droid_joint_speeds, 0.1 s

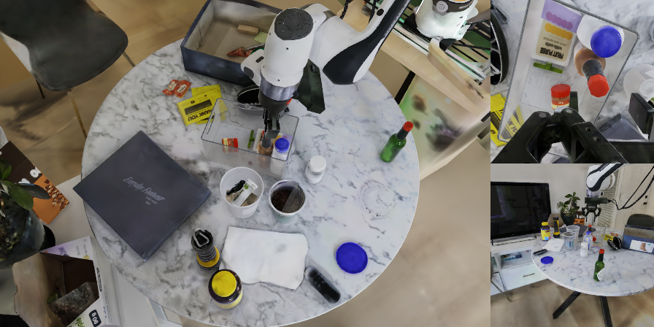R joints -2 40 -1 -81 -4 127 40, 744 -45 220, 6 -6 -100, 65 76 -1, 56. Camera 1135 309 1049, -30 -34 -89, -74 67 0

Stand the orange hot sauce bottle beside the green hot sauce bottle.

[0.02, -0.01, -0.02, -0.02, 0.01, 0.01, 0.00, 0.38]
